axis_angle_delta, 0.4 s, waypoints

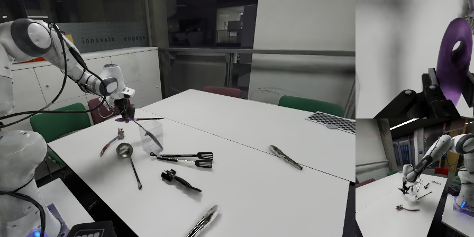R 576 313 162, 15 12 -98, 16 98 15, 27. Camera 33 -653 643, 65 63 -42, 68 -73 -5

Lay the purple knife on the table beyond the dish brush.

position: -1.9 -0.3 -7.4; rotation: -0.19 -0.31 0.93 26.3; gripper: 0.0
